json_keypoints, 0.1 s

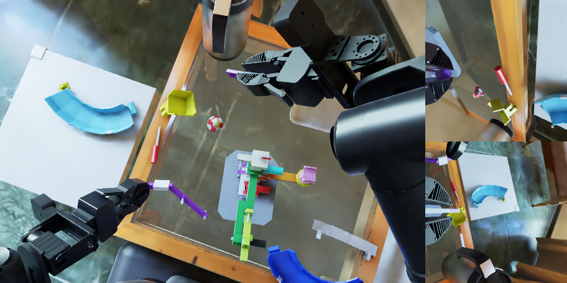R 423 37 380, 3 68 -74, 98 -18 -13, 15. L 209 183 113, 67 -42 -61, 73 23 65, 10. Camera 172 16 1086, 18 6 -98, 31 -95 0
{"right": {"points": [420.1, -43.8, 468.3, 406.6, 40.4, 382.2, 440.3, 34.3, 377.8]}, "left": {"points": [127.7, 233.4, 185.9, 219.4, 186.5, 122.4, 197.7, 179.8, 103.1]}}

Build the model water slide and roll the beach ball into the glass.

{"right": {"points": [420.0, -43.8, 468.2, 413.4, 39.2, 381.1, 433.0, 35.7, 378.6]}, "left": {"points": [130.5, 226.4, 186.0, 226.6, 178.7, 131.2, 214.0, 174.8, 116.2]}}
